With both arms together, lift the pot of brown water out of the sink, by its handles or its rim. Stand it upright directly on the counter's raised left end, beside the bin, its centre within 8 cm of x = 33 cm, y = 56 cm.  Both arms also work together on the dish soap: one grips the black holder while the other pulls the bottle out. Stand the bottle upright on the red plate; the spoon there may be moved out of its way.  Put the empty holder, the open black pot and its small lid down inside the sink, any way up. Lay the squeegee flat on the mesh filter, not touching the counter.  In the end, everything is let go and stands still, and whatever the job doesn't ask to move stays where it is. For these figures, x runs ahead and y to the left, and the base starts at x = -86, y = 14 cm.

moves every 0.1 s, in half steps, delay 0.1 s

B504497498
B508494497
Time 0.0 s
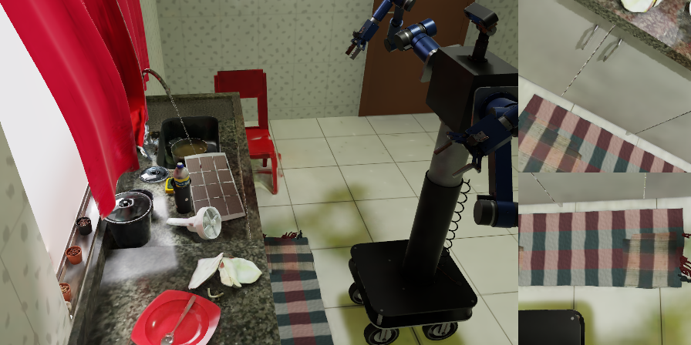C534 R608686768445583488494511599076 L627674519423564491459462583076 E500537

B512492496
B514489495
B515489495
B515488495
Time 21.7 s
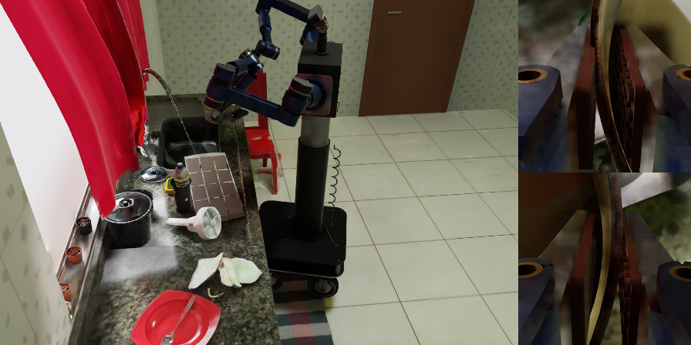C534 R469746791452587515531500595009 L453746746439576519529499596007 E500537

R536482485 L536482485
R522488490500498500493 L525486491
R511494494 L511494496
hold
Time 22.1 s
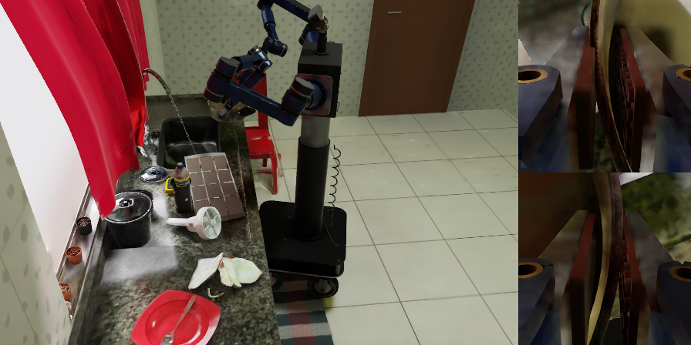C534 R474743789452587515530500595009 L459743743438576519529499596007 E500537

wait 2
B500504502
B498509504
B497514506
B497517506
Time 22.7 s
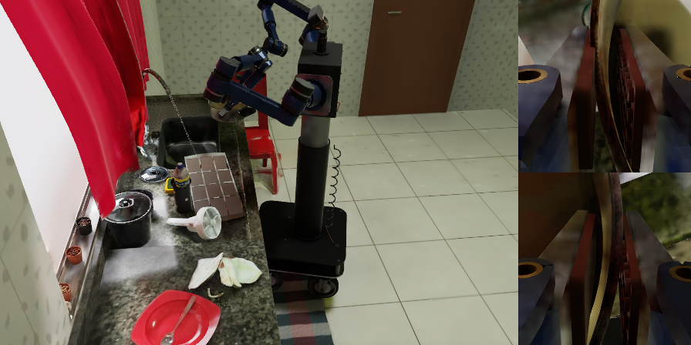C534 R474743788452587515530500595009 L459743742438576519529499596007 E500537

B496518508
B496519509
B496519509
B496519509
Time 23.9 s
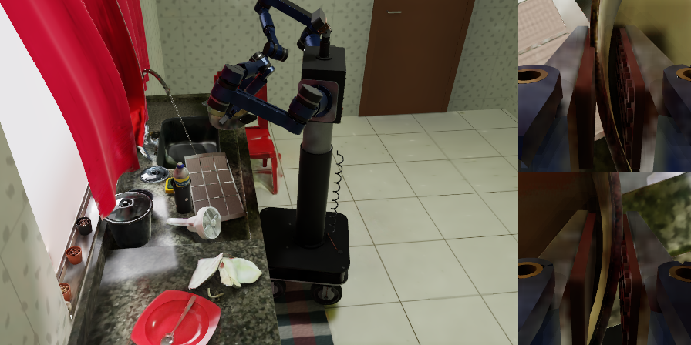C534 R473743768452587513526500597009 L461743722438576517524499597007 E500537

B496519509
B496519509
B496519509
B496519509
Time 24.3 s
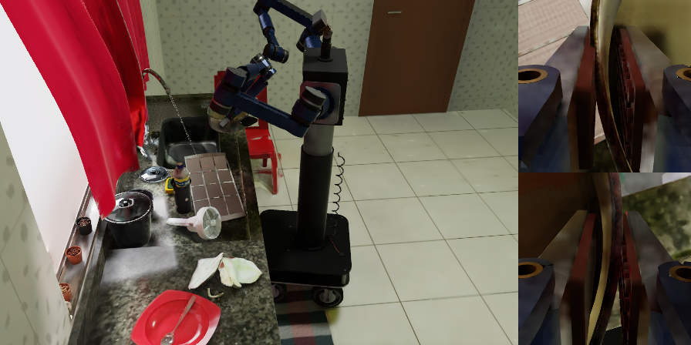C534 R473743762451587512524500597009 L461743715437576515523499597007 E500537

B496519508
B496518508
B496518509
B496518509
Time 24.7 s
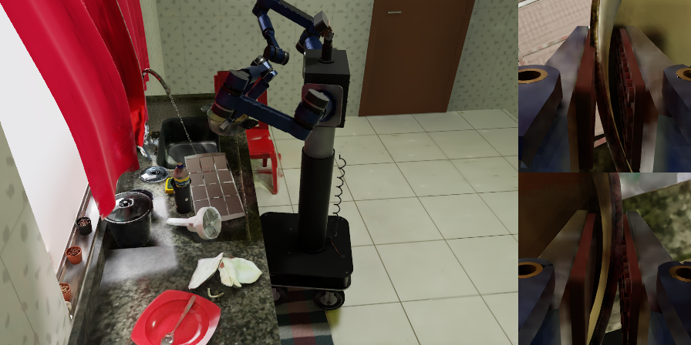C534 R473743755451587511523500597009 L462743709437576515521499598007 E500537

B496519509
B497519509
B497519509
B497519509
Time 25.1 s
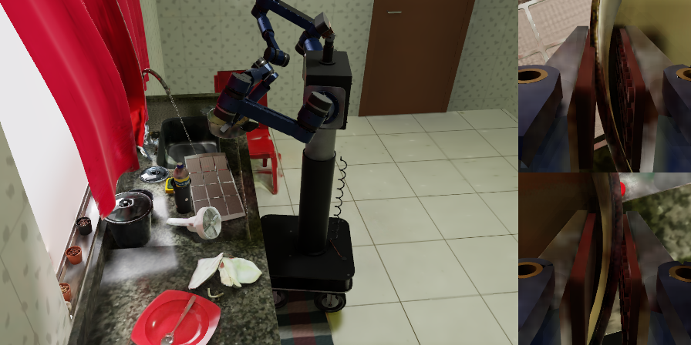C534 R473743749451586511521500598009 L463743702437576513520499598007 E500537

B497519509
B498519509
B498519508
B498519508
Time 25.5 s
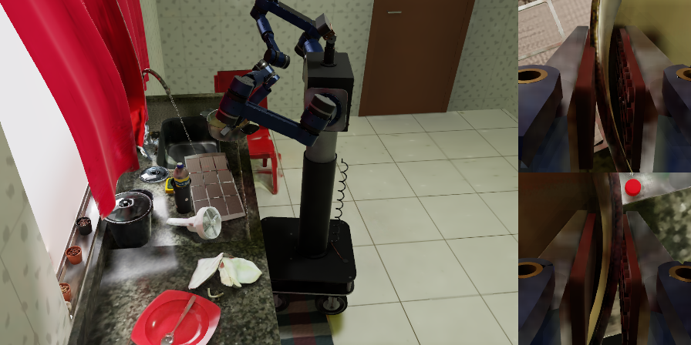C534 R473743742451586510519500598009 L463743695437576512518499598007 E500537

B498519509
B498519509
B498519509
B498519509
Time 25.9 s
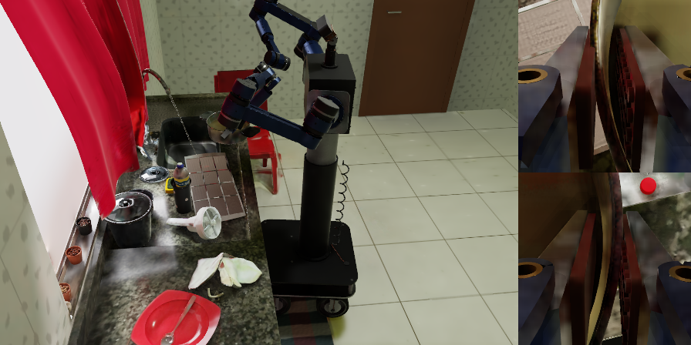C534 R473743736451586509518500598009 L464743689436576511517499599007 E500537

B498519509
B498519509
B498519509
B498519509
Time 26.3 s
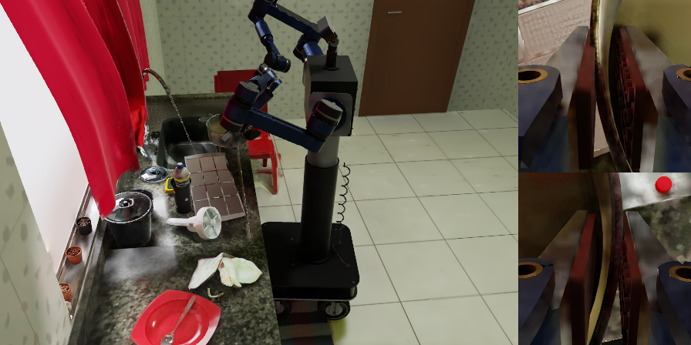C534 R473743729450586508516500599009 L465743682436576510515499599007 E500537

B498519508
B498519508
B498519509
B498519509
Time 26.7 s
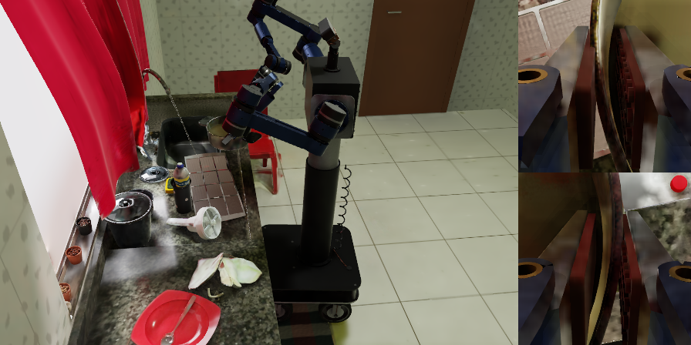C534 R473743723450586507515500599009 L465743675436576509514499599007 E500537

B498519509
B498519509
B498519509
B498519509
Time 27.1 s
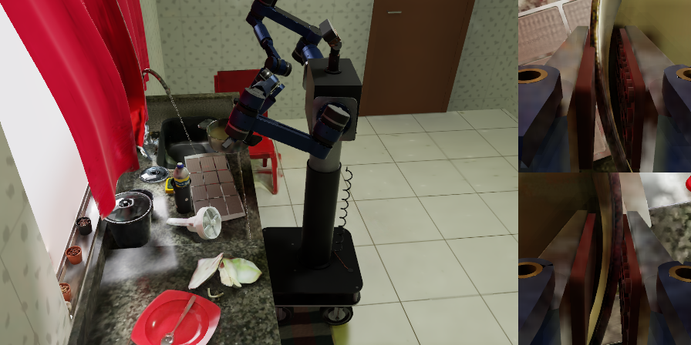C534 R473743716450586507513500599009 L466743669436576508512499599007 E500537

B499519509
B499519509
B499519509
B499519509
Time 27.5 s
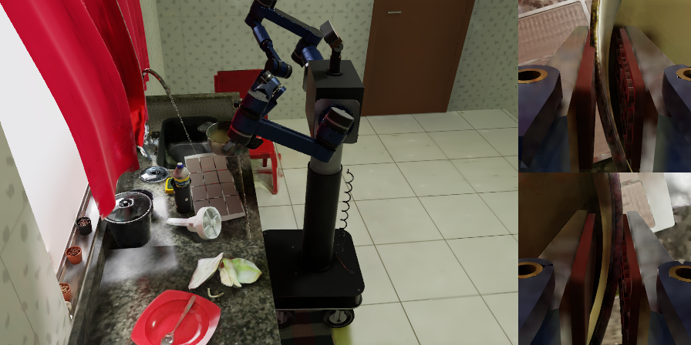C534 R473743710450586506511500599009 L467743662436576507510499599007 E500537

B500519509
B500519508
B500519508
B500519509
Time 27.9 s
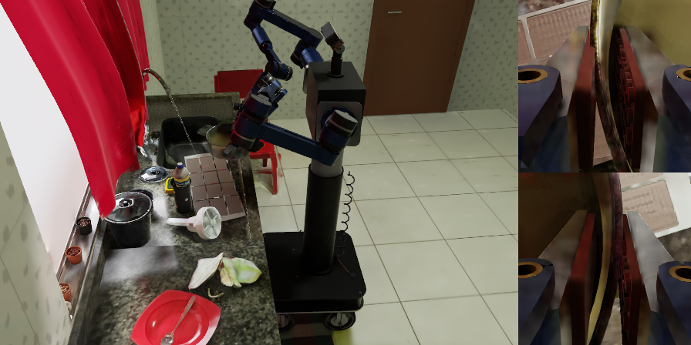C534 R473743703450586505510500600009 L468743656436576506509499600007 E500537

B500519509
B500519509
B500519509
B499519509
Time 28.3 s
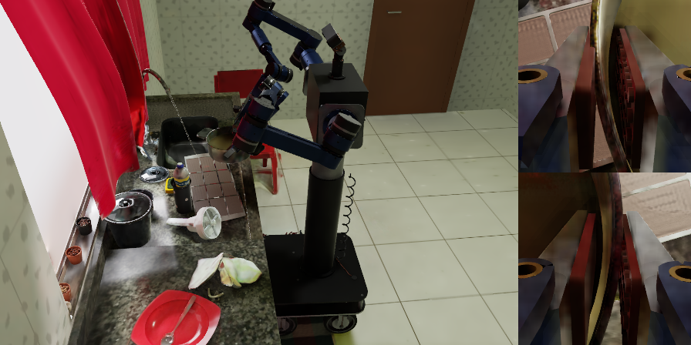C534 R473743697450586504508500600009 L469743650436576505507499600007 E500537

B499519509
B499519509
B499519509
B499519508
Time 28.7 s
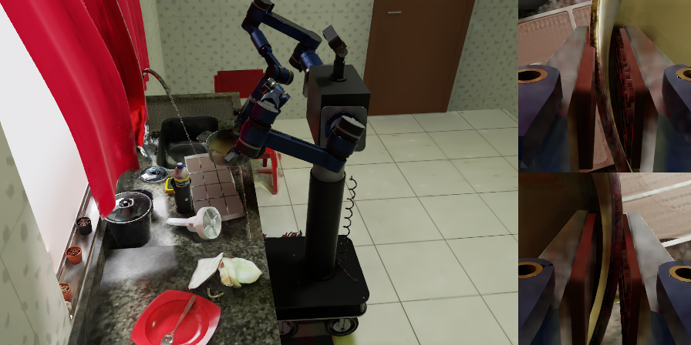C534 R473743690450586503507500600009 L470743642435576504505499600007 E500537

B499519508
B499519509
B499519509
B499519509
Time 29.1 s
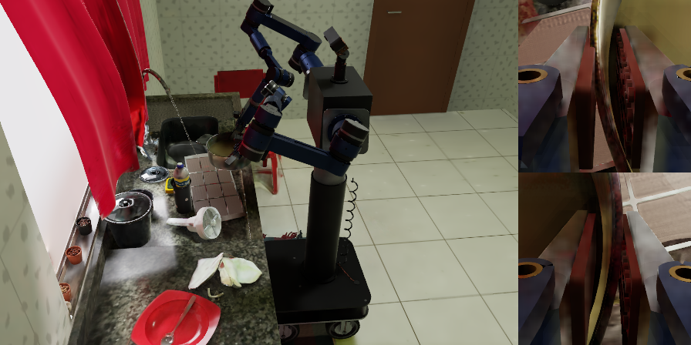C534 R473743684450586503505500600009 L471743636435576503504499600007 E500537

B499519509
B500519509
B500520509
B500520509
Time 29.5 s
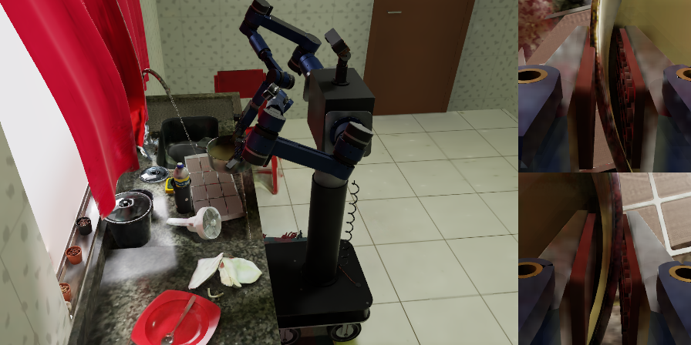C534 R474743677450586502503500600009 L472743629435576502502499600007 E500537

B500520509
B501519508
B501519508
B501519509
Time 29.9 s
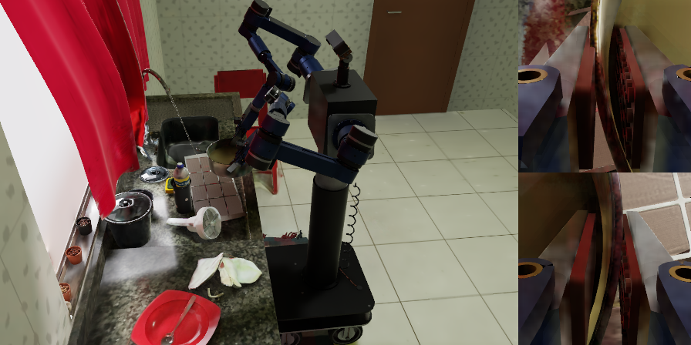C534 R474743670450586501502500600009 L472743622435576501501499600007 E500537

B501519509
B501519509
B501519509
B502519509
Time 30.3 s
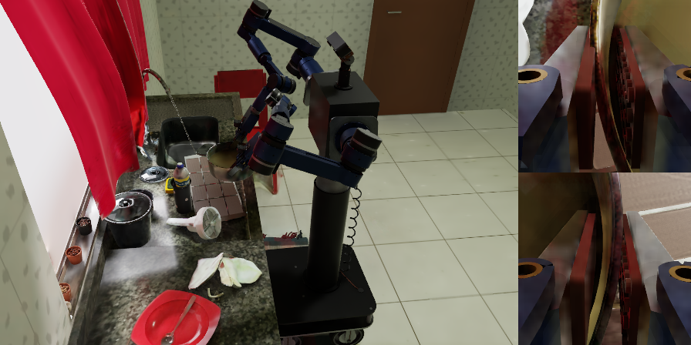C534 R474743664450586500500500600009 L474743616435576500499499600007 E500537

B502519509
B502519509
B502519509
B501519509
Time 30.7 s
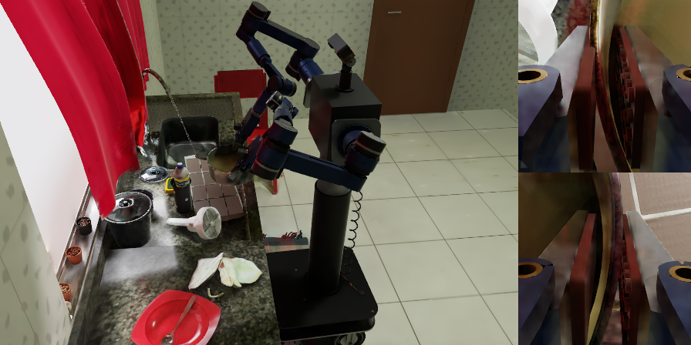C534 R474743657450586499499500600009 L474743609435576499497499600007 E500537

B501519509
B501519509
B501519509
B501519509
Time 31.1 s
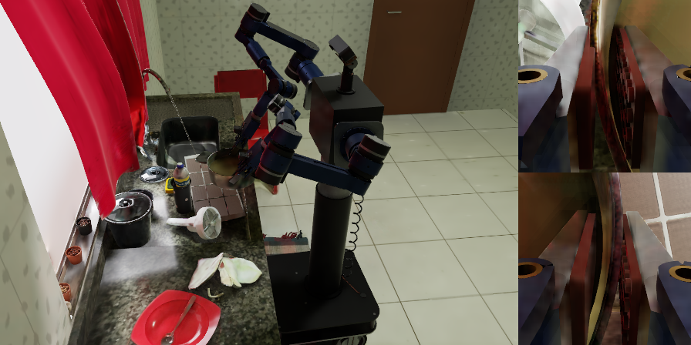C534 R475743651450586499497500600009 L475743603435576498496499600007 E500537

B501519509
B501519508
B501519508
B501519509
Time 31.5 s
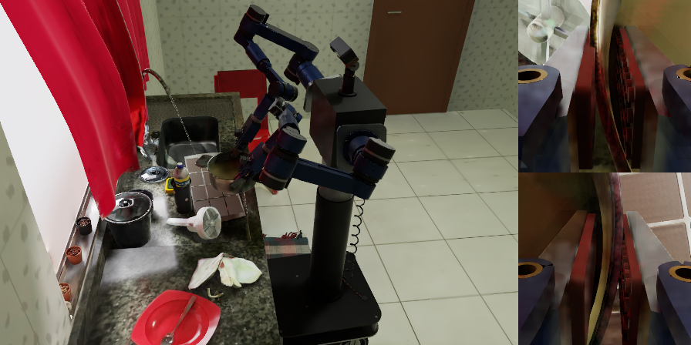C534 R475743645450586498496500600009 L476743597435576497494499600007 E500537

B501519509
B502519509
B502519509
B502519509
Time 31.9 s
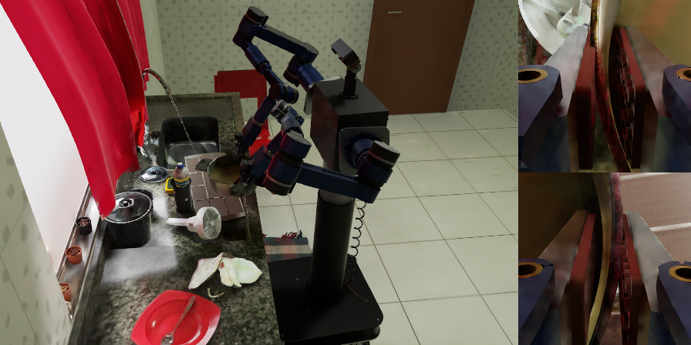C534 R475743638450586497494500600009 L478743590435576496493499600007 E500537

B502519509
B503519509
B503519509
B503519508
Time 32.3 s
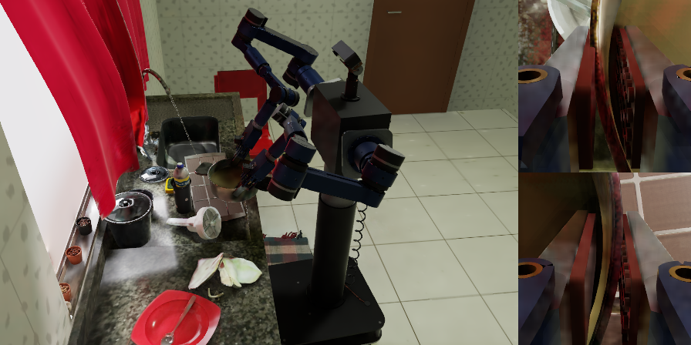C534 R476743631450586496492500600009 L479743583436576495491499600007 E500537

B503519508
B503519509
B503519509
B503519509
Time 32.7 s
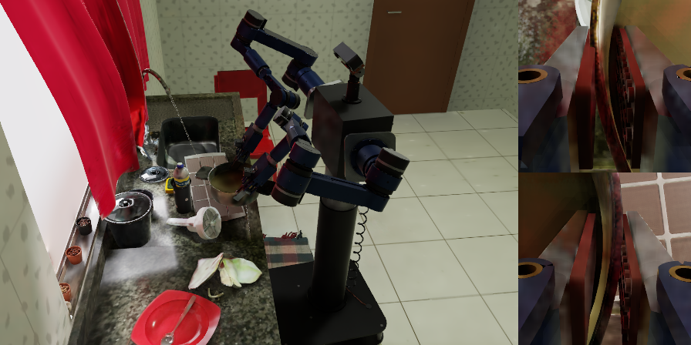C534 R476743624450586495491500600009 L480743577436576494490499599007 E500537

B504519509
B504519509
B504519509
B503519509
